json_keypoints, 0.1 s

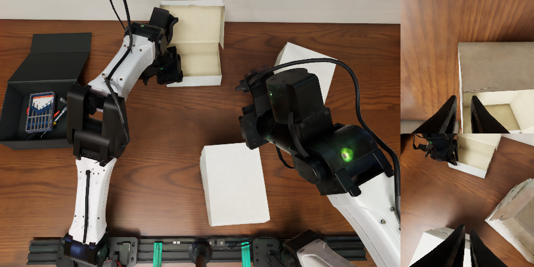R 290 -100 283, 56 29 -78, 45 -89 0, 3. L 505 62 54, 14 -34 -93, 99 8 12, 14. Camera 66 13 790, 33 -3 -94, 1 -100 3
{"right": {"points": [223.2, -134.7, 376.6, 284.9, -89.9, 283.2, 295.4, -110.8, 283.1]}, "left": {"points": [487.7, 102.0, 165.5, 521.7, 62.9, 56.0, 488.3, 60.3, 51.8]}}

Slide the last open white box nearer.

{"right": {"points": [223.3, -134.8, 376.8, 285.1, -90.0, 283.4, 295.6, -110.8, 283.3]}, "left": {"points": [487.6, 96.3, 160.3, 516.6, 57.4, 49.3, 484.0, 55.1, 46.5]}}
